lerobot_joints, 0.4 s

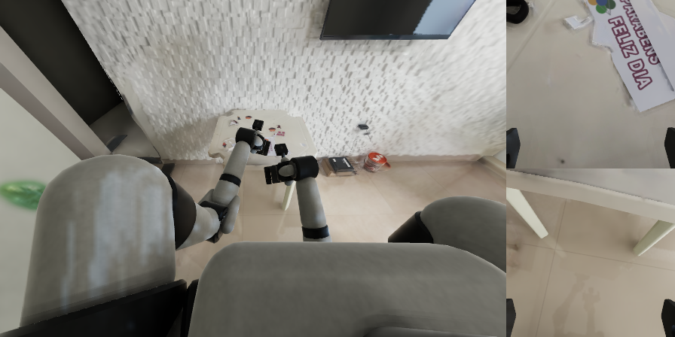R joints 16 -5 -27 -136 -16 88 3, 492 -40 65, 60 13 -79, 20 -98 0, 89. L joints -13 -4 -14 -96 -1 65 -2, 663 50 75, 68 -19 -71, -30 -95 -4, 89. Torso joints 440. Base. Camera 64 63 549, 69 0 -72, 1 -100 0
{"right_j1.pos": 16.3, "right_j2.pos": -5.4, "right_j3.pos": -27.0, "right_j4.pos": -136.2, "right_j5.pos": -15.8, "right_j6.pos": 88.5, "right_j7.pos": 2.5, "right_grip.pos": 99, "left_j1.pos": -13.2, "left_j2.pos": -4.3, "left_j3.pos": -13.9, "left_j4.pos": -96.3, "left_j5.pos": -0.7, "left_j6.pos": 64.6, "left_j7.pos": -2.4, "left_grip.pos": 99, "t1.pos": 440.0, "forward.pos": 0.0, "left.pos": 0.0, "turn_left.pos": 0.0}

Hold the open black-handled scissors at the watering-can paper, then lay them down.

{"right_j1.pos": 16.3, "right_j2.pos": -5.4, "right_j3.pos": -27.0, "right_j4.pos": -136.2, "right_j5.pos": -15.8, "right_j6.pos": 88.5, "right_j7.pos": 2.5, "right_grip.pos": 99, "left_j1.pos": -13.2, "left_j2.pos": -4.3, "left_j3.pos": -13.9, "left_j4.pos": -96.3, "left_j5.pos": -0.7, "left_j6.pos": 64.6, "left_j7.pos": -2.4, "left_grip.pos": 99, "t1.pos": 440.0, "forward.pos": 17.2, "left.pos": 8.6, "turn_left.pos": 0.0}
